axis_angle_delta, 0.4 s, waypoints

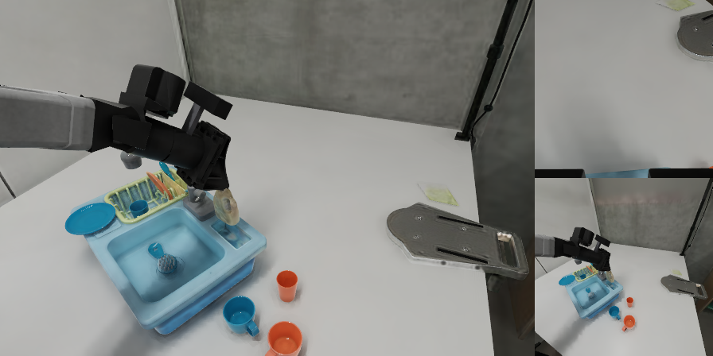R 591 -91 213, 71 -35 -62, -47 -88 -4, 8. Camera 192 -371 565, 74 35 -58, 40 -92 -4

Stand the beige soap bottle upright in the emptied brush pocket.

position: -0.4 -0.3 -1.5; rotation: -0.40 0.49 -0.78 2.2; gripper: 0.0
